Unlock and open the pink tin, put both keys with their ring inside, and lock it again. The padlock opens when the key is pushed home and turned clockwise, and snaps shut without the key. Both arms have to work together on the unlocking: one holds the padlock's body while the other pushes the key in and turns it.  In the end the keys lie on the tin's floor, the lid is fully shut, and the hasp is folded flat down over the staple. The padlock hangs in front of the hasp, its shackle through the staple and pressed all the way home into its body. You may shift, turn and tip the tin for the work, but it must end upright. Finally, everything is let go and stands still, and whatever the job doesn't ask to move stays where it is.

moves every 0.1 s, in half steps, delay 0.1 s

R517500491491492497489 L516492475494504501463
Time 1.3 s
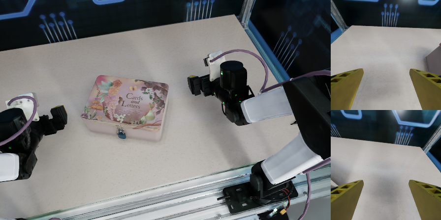C557 R532651389476540588595491530093 L401657357487544589598493519094

R535500482483486493489 L532482452490508504463
R546498474478480490493 L546474433487510504480
R548490470478474490487 L549468429487512506462
R537492467474468490488 L544484422479510508462
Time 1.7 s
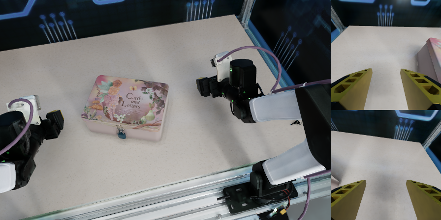C557 R539652386476548584594490533079 L407652351491544589599493513049

R533494466472466491494 L538502414473508509480
R532492462472464491488 L545514417469508509480
R533494458470462491488 L551522420467506510480
R529492458472464491493 L549526429467504510494
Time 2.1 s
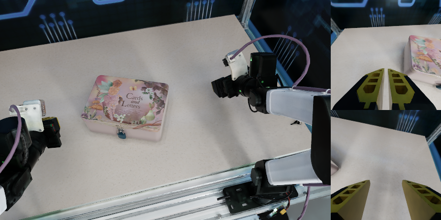C557 R548652383471561574590490543062 L417647341498549587600496505003

R529492457472462493487 L549522443473500507500
R528492453470462493488 L552510461479498506500
R532496452470464493494 L558496472484496503500
R532502450466464494487 L561490479488496502500
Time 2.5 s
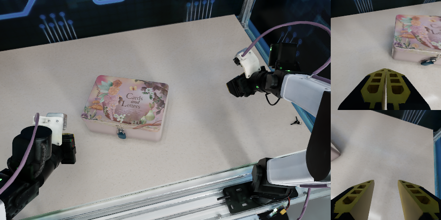C557 R558650379467572561582490556048 L431652330505562578600500494000

R531508446465464496487 L562492481488494502500
R531508446465464496494 L560496482488494502500
R531506444469466495495 L562494483488494502500
R531506444470466493495 L564492485490494500500
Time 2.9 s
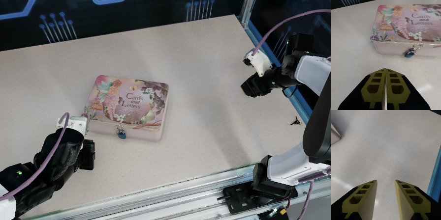C557 R566652374466582545574494567033 L444654326508569572599501488000

R531506444472468491500 L565494487490494500500
R535508445475468486500 L566500497490494502500
R544510446475468482500 L568506505490496502500
R546512446476470480500 L566510509490496502500
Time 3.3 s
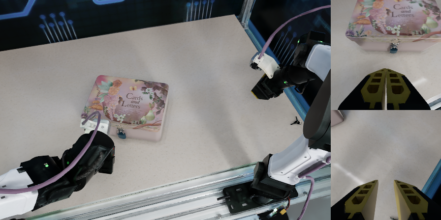C557 R572652370466587535564494576031 L456656324510574567599501485000

R550514447476472478500 L569512515492498501500
R549514445476472478500 L574514518492502501500
R550514447476472478500 L578516519490504502500
R552512449476472476500 L583516520490506500500
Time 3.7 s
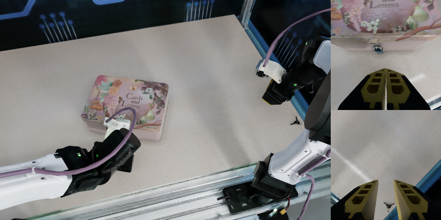C557 R581655365475594524552492585031 L468661325509579561598503482000

R552512449476472476500 L590518519487506498500
R552512449474474476500 L588520516487508498500
R558512446474472476500 L560514508490504500500
R558512446474472476500 L528506499494502499500
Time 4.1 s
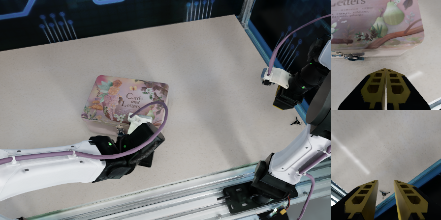C557 R588657362485598516541491591031 L480665328512582557598501478000

R554510446474474478500 L510498496
R535506456477482486500 L504496497
R528504461480484487500 L504496497
R524504463480486491500 L504496497
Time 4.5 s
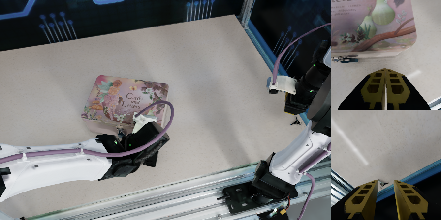C557 R596659358495599509531493595031 L482665328512582555597501477000

R524504463480488491500 L504496499
R523504466483490493500 L504498499
R521504468483490493500
R519504468485492494500 L498504498
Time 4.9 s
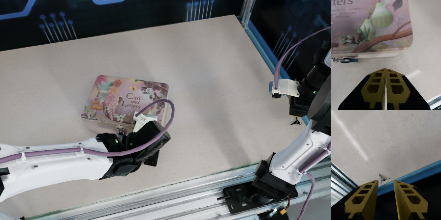C557 R599660356501600505525495597031 L483664328513582555597500478000

R519504470485492494500
R519506470485492494500
R514506473487494496500
R508506476487496498500
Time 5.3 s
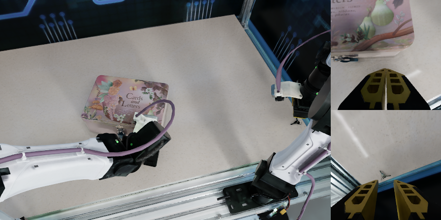C557 R602660354504600503520496598031 L482665328512583555597501478000

R505506479490498500500
R501506480490500502500
R501506480490500502500
R501506480490500502500
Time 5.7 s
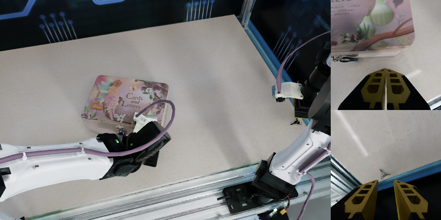C557 R603660354505600503519496598031 L482665328512583555597501478000

R499506480490500504500
R497504482490500504500
R493502485492500503500
R492500489494500503500
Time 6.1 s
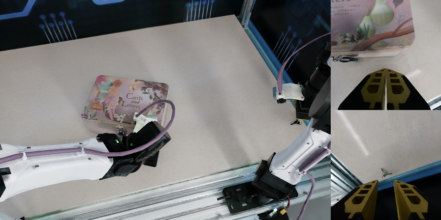C557 R603660353506600500519498598031 L482665328512583555597501478000

R495498493
R495498495
R498498498
hold
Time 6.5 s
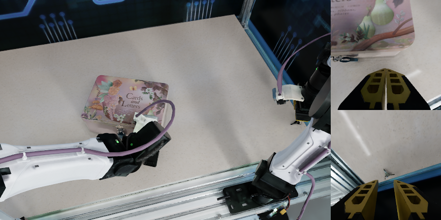C557 R603661351504600498519501598031 L482665328512583555597501478000

hold
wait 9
R500514500500498500494 L508500521500496500500
R501530496500494500494 L513500540500492500500
R503544493500492500491 L518498560500486500500
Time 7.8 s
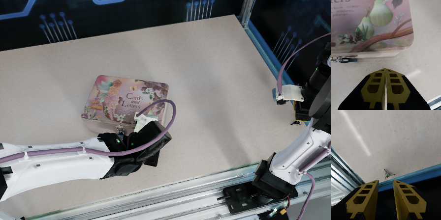C557 R603661351504600498519501598027 L484665329512583555598501478000

R502558489502490500493 L510500569500482502500
R505546493502492500500 L506502574498476502500
R506528501506494497500 L505504576499472504500
R510516509506496497500 L502504581499468504500
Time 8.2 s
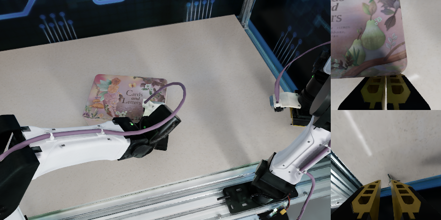C557 R602666349503600496515503599019 L490665342509583556599499487000

R507514505 L498502582499466506500
R504512501 L492504583499466508500
R502512502 L489504581499464508500
R502512500 L480506552500472510500
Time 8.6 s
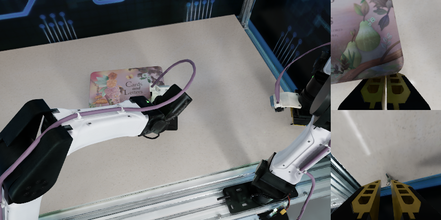C557 R603667350504600498514502599019 L495665355504583556600497498000

R500508500 L477508544498474511500
R500504500 L474508541498474513500
L480506548498474511500
L473508535500478512500
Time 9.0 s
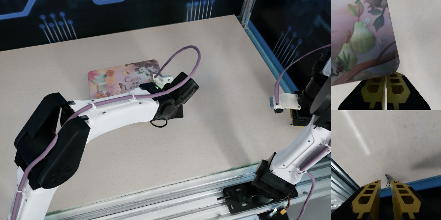C557 R603668350505600498514501599019 L498665364498583556599496509000

L468508526498480513500
L469508521498482513500
L474508525500484512500
L472510525500484512500
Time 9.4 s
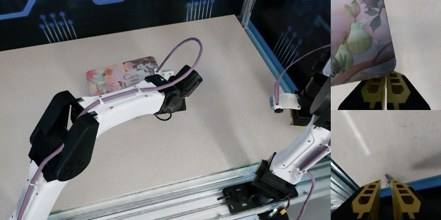C557 R603668350505600498514501599019 L499664368495584555599496515000

L469510521500484512500
L471510521500484512500
L471508521500486512500
L471510521500486512500
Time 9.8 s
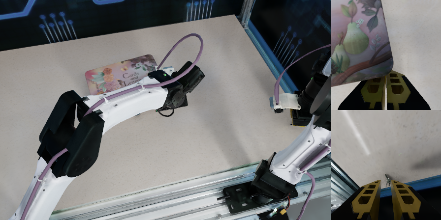C557 R603668350505600498514501599019 L499665371493584554598496519000

L468510514500488512500
L467510508500490512500
L466508504500490512500
L468508505500492512500
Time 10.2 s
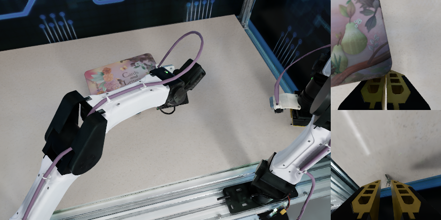C557 R603668350505600498514501599019 L499665372492584554598497520000

L468508505500492512500
L470508505500492510500
L474508504500492510500
L480506503501494508500
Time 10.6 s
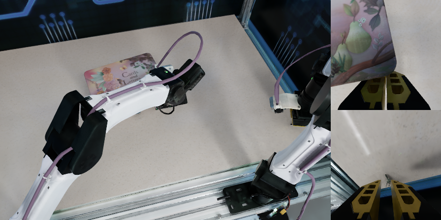C557 R603668350505600498514501599019 L497665372489583554598499522000

L488502502
L496500501
hold
hold
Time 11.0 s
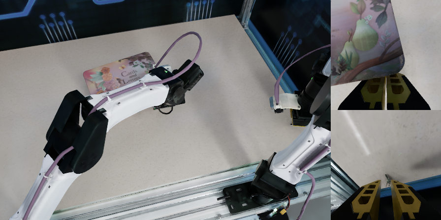C557 R603668350505600498514501599019 L495665373485583554597502524000

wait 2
R500506500 L507494470506508501527
R500510500 L515486443514516502527
R500514500 L521472430520522501518
R502516502 L528426436533530490500
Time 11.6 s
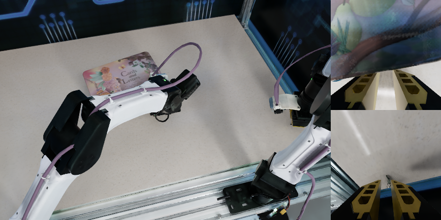C557 R603669349504600497514502599019 L491672368480582553597509523026

R505518505 L517410442538534485500
R508516511 L505408461538530483500
R510516512506502499500 L499408470541530481500
R512516512506502499500 L495410472543530480500
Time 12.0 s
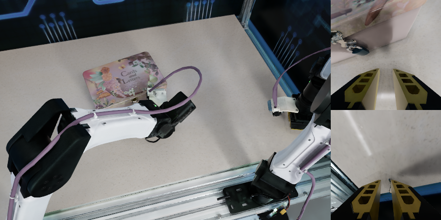C557 R602671348503600496514504599019 L486667354487576564599508510027

R510516512506500499500 L486418466540530483500
R510518512 L490416463540534483500
R508518513506500499500 L494412463541534481500
R508516513506500499500 L492416463542534483500
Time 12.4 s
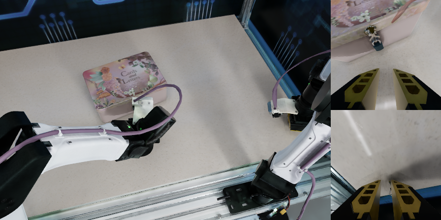C557 R602673348503600496515504599019 L478664347495569572600508500027

R508512513506500499500 L491416461541534481500
R506512513506500499500 L487416460541534481500
R506512513506500499500 L487418460541534479500
R506512513 L487418458541536477500
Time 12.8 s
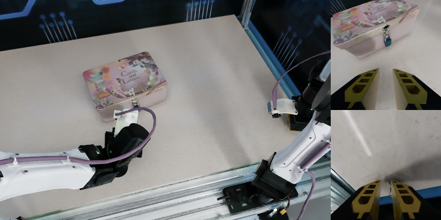C557 R602673348503600496515504599019 L468660338505560580599507489027

R506512513 L491420457539536477500
R506512513506498499500 L493426457536536476500
R506512511 L509432470531532477500
R506512509 L514438473527530479500
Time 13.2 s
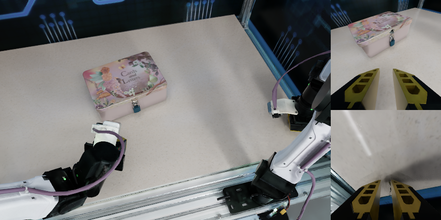C557 R603673348503600496514504599019 L460654330517548586597505478027

R504512510 L514444475525530482500
R504512510 L510448474523528482500
R504512510 L510450476521526482500
R504512510 L513452482519524483500
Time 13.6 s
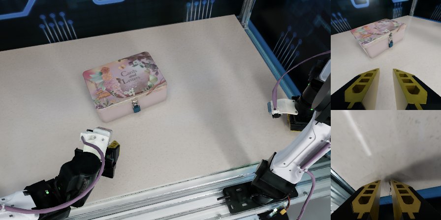C557 R603673348503600496514504599019 L457652327523543587596505472027

R504512510 L515456483518522485500
R504512510 L513460484518522485500
R504512510 L515462483516522485500
R504512510 L513462482516520485500
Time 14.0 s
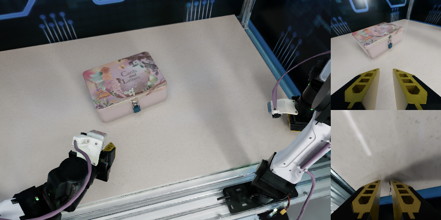C557 R603673348503600496514504599019 L455650325527539588595504469027

R504512510 L515460483516520485500
R504512510 L518468487514518487500
R504512510 L518476489510518490500
R504512510 L521480490509516492500
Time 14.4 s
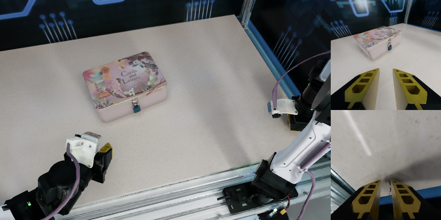C557 R603673348503600496514504599019 L454648323530536588594503467027

R504512510 L521476492509516490500
R504512510 L523476492509516490500
R504512510 L523476492509516490500
R504512510 L519476493509512490500
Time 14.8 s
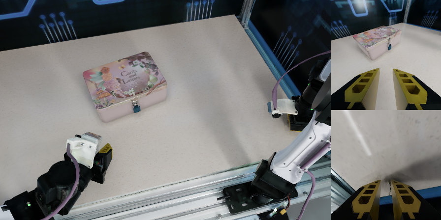C557 R603673348503600496514504599019 L455648323533535588593503464027

R504512510 L515478495509508492500
R504512510 L510482498507506493500
R504512510 L506490499503504495500
R504512510 L504494499
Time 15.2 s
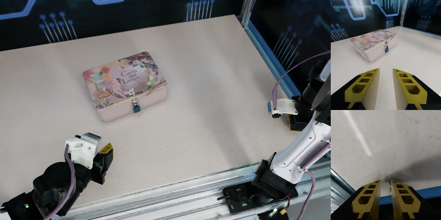C557 R603673348503600496514504599019 L457646322537531588592501461027

R504512510
R504512510
R504512510
R504508513
R505502517
R505502517
R505504519
R507504519
R507504519
R507504519
R507504519
R507504519
R505504519
R507500517
R507498517
R507496517
R507494517
R507494517
R507494517
R507494517
R507494517
R507494517
R507494517
R507494517
R507494517
R507490515
R507486515
R507482515506500497500
R507478515505500495500
R507480515505500495500
R507480515505500495500
R507480515505500495500
R509480515505500495500
R509480515505500495500
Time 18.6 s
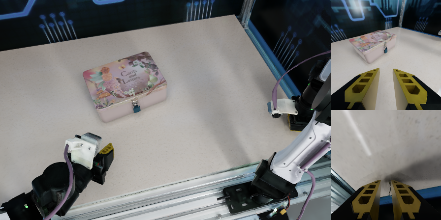C557 R603673348503600496514504599019 L457645322538531587592501460027

R508480513506500497500
R506482511
R503486506
R498490500
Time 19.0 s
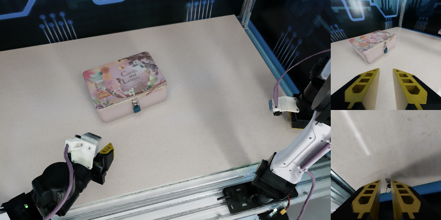C557 R604672350505600498514501599019 L457645322538531587592501460027

R497496496
R497498496
hold
hold
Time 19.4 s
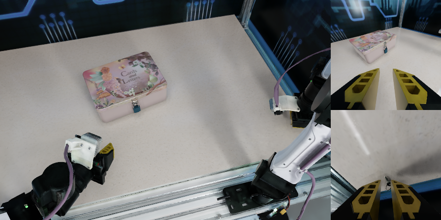C557 R604671350505600498514501599019 L457645322538531587592501460027

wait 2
R500506502
R500512502
R501516504
R501522504
R501526506
R501532506
R501532506
R501530504
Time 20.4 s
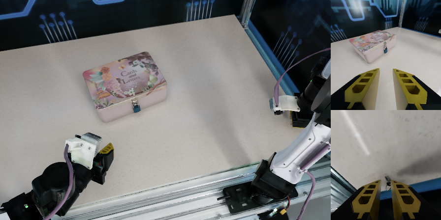C557 R604671350505600499514500599019 L457645322538531587592501460027

R500530502
R498528500
R498528500
R498528500
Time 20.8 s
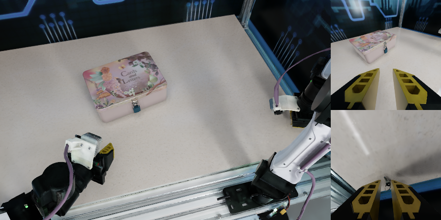C557 R604671350505600499514500599019 L457645322538531587592501460027

R498524498
R498516498
R498508500
R498506500
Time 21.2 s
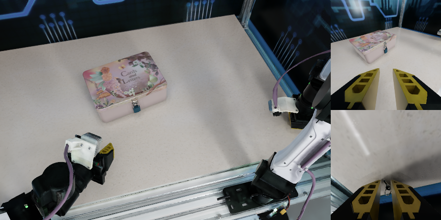C557 R604674350505600498515501599019 L457645322538531587592501460027

R498506500500500500482
R498508500500500500482
R497508496498500500495
R497506496
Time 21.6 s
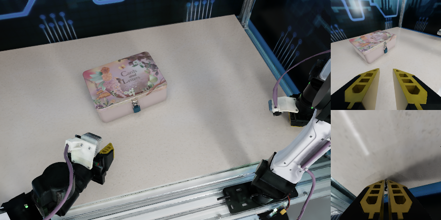C557 R604674351505600499515500599004 L457645322538531587592501460027

R497506496
R497506496
R497506496
R497506496
R497506496
R497506496
R497506496
R497506496
R497506496
R497506496
R495476495
R493446493
R475422494498504500497
R459398495498510500497
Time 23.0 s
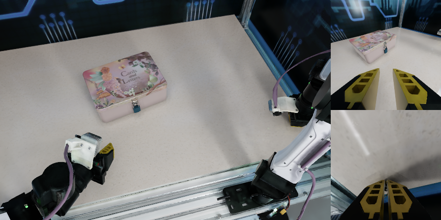C557 R604673350504600498515502599004 L457645322538531587592501460027

R440396504502520498497
R427410502500530498497
R416428498498536500497
R442444492496532501497
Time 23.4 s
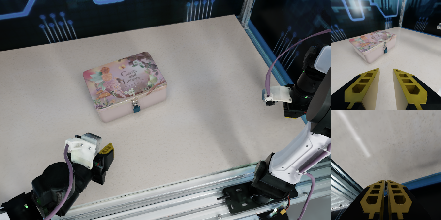C557 R594663353505600499521500598004 L457645322538531587592501460027

R446442495500534500497
R441436500502538498497
R428430506504540497497
R446438503504530497497
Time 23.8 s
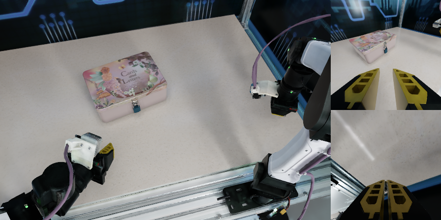C557 R582659354504600496536503593004 L457645322538531587592501460027

R447438501502534498497
R441438500502538498497
R426432504502540498497
R445442499502532500497
